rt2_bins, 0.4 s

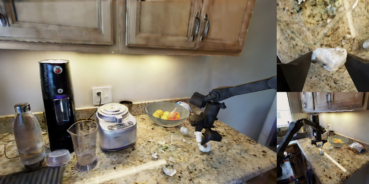R 440 184 82, 6 15 -99, 94 -33 1, 59. Camera 20 698 502, 88 -36 -31, -36 -93 5

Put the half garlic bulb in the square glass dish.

0 127 128 128 127 128 127 96
